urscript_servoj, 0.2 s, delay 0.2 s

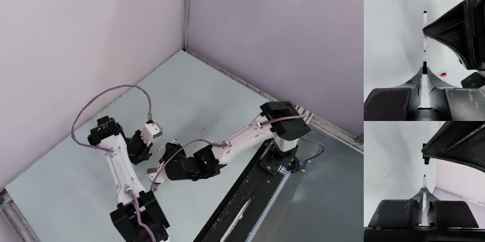R joints 59 115 72 -1 47 -47, 353 8 113, 88 3 -47, 47 -13 87, 8. L joints -20 133 125 -86 37 84, 386 88 124, -24 -56 -80, -96 25 11, 12. Camera 110 202 834, 33 -38 -86, -76 -65 0
servoj([1.0285, 2.0087, 1.2526, -0.0254, 0.8279, -0.8135]) # right
rq_move(234) # right
servoj([-0.3461, 2.3224, 2.1904, -1.5007, 0.6494, 1.4659]) # left
rq_move(223) # left

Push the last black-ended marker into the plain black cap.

servoj([1.0269, 2.0035, 1.2521, -0.0248, 0.8222, -0.8142]) # right
rq_move(255) # right
servoj([-0.3682, 2.3083, 2.1398, -1.4417, 0.6804, 1.4385]) # left
rq_move(255) # left
